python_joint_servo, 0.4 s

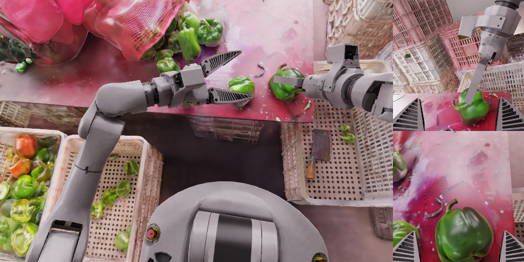R joints -11 -39 -31 -88 99 -62 -38, 665 -139 88, 51 33 -79, 16 -94 -29, 119. L joints 36 32 12 -103 -6 15 -56, 604 23 203, 46 -82 -34, -87 -35 -34, 108. Camera 269 19 772, 28 17 -94, 15 -98 -13
right.servo_j([-0.190, -0.689, -0.541, -1.532, 1.727, -1.082, -0.665])
right.gripper.move(0.119)
left.servo_j([0.629, 0.560, 0.204, -1.801, -0.104, 0.263, -0.972])
left.gripper.move(0.108)

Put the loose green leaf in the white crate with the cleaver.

right.servo_j([-0.283, -0.799, -0.490, -1.739, 1.720, -1.049, -0.674])
right.gripper.move(0.120)
left.gripper.move(0.110)
